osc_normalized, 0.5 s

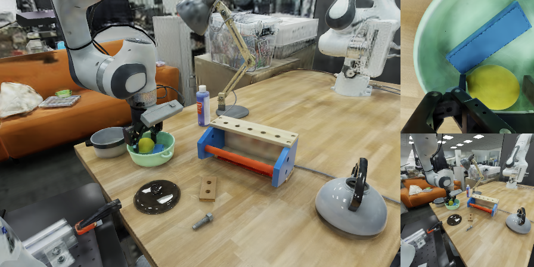R 364 362 29, -5 16 -99, -95 -31 0, 70. Camera 175 -340 446, 44 76 -48, 85 -52 -5

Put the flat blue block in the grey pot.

[0.040, -0.097, 0.191, -0.082, 0.026, -0.329, -0.52]
